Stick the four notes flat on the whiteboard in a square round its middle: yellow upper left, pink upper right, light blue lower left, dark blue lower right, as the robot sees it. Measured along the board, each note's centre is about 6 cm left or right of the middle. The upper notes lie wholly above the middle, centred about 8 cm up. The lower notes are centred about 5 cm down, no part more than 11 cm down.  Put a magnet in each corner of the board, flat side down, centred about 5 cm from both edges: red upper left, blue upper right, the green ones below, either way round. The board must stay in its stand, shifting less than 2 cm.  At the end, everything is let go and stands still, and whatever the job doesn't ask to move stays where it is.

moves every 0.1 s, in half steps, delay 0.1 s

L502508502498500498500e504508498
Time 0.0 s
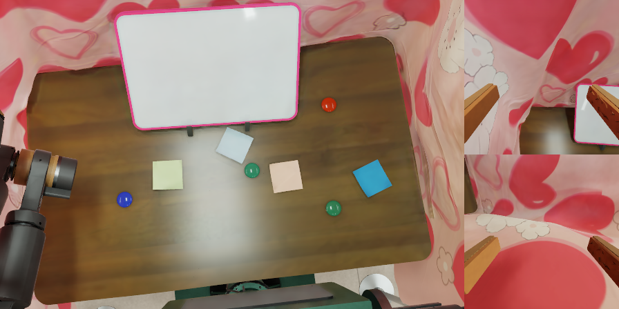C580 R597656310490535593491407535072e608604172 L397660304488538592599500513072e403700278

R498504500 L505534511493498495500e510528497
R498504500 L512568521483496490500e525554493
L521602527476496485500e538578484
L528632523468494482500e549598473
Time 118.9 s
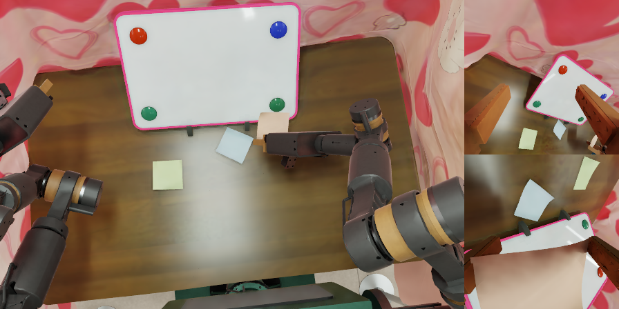C580 R519751303437576519422440483069e545635249 L412692312511565575582451531053e408721272

R483482564e500516520
R481476576498498502490e501520524
R478472584e501526528
R478470590498496498490e501528530
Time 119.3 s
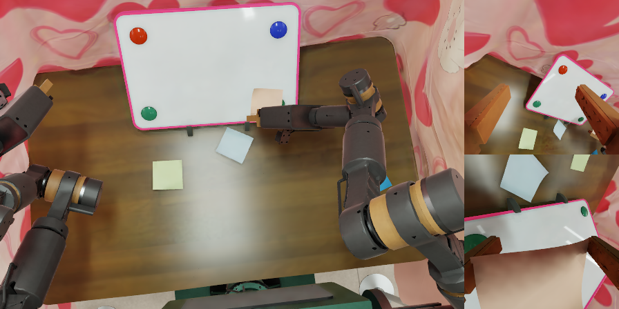C580 R515746319436575517423438484069e545639253 L412692312511565575582451531053e408721272

R478468588497494494490e502532532
R476468586497496492490e502534532
R475472576497496488490e503536530
R480476566498494484490e503538530
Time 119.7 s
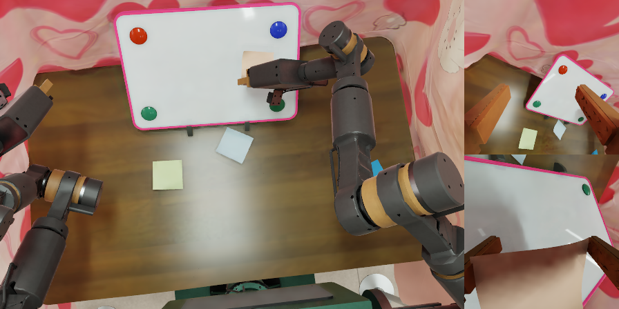C580 R510740337441580513419443484069e546646260 L412692312511565575582451531053e408721272

R477480556496494481490e505538531
R479484546498496480490e505536529
R482490536500498480490e503534523
R483494526500498480490e504532521
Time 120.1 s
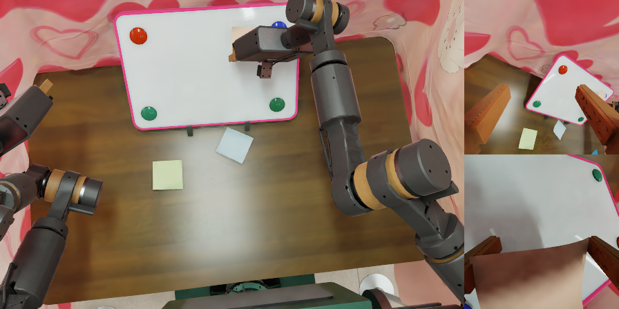C580 R506736347453588509412455483069e547653266 L412692312511565575582451531053e408721272

R486498520500498482490e506530521
R486500515500500486490e504524517
R493502507501500488490e503518510
R494500503501498494490e500508504
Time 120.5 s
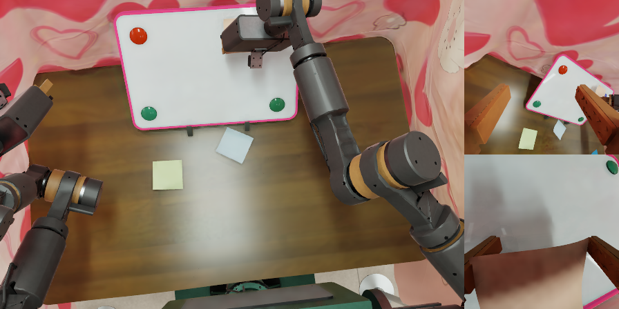C580 R504736350464593510408466483069e547658269 L412692312511565575582451531053e408721272

Re502504502
hold
hold
hold
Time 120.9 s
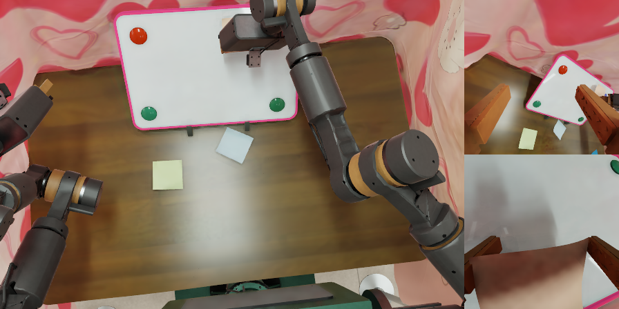C580 R503736350465593509407467482069e548659270 L412692312511565575582451531053e408721272

hold
R500502502
R500504502
R500504504
R500504504
R502504504502502500490
R502506504
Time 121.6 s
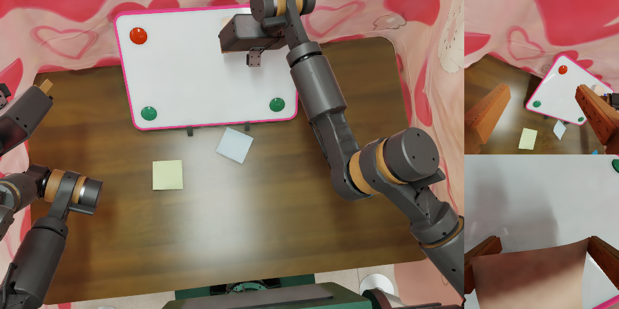C580 R504737351465593510407467483069e548660271 L412692312511565575582451531053e408721272

R500506502
R498504504
R500502504
R500504502
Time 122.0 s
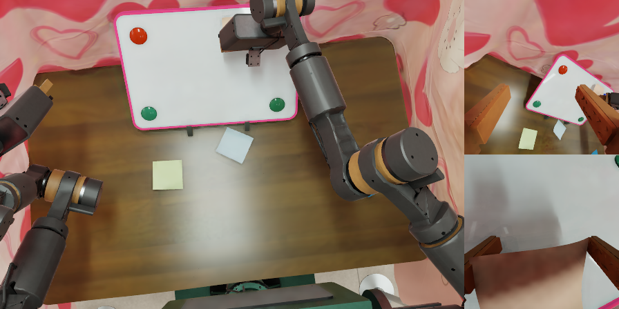C580 R503738352465593510407467483069e548660271 L412692312511565575582451531053e408721272

R500504504
R500504504
R500504502
R500500500
